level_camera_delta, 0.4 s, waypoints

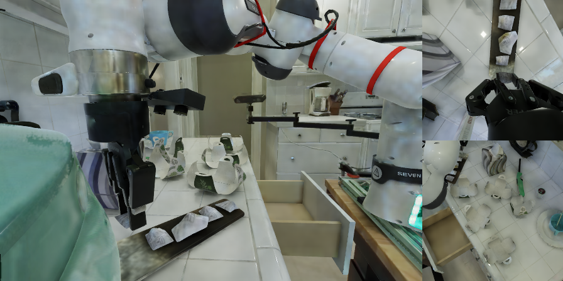R -119 166 270, 1 100 0, 65 -1 -76, 40. Camera 450, -1 21 98, 100 2 0

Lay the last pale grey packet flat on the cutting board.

R498528498501501501480
